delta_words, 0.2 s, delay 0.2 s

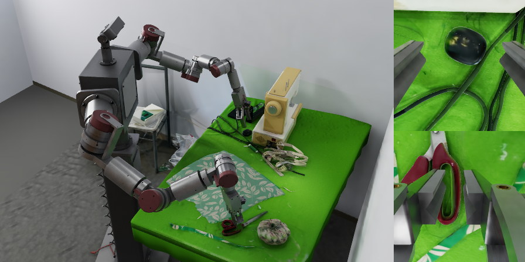R 161 1231 1143, 20 98 8, 39 0 -92, 18. L 269 1212 1847, 31 94 -12, -41 2 -91, 69. Camera 1284, 0 56 83, 100 0 0

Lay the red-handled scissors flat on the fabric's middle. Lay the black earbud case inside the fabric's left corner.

R left 1 down 20 near 5 ccw 1 tipleft 1 close 1 L down 16 near 4 tipnear 3 ccw 31 tipright 7 close 4
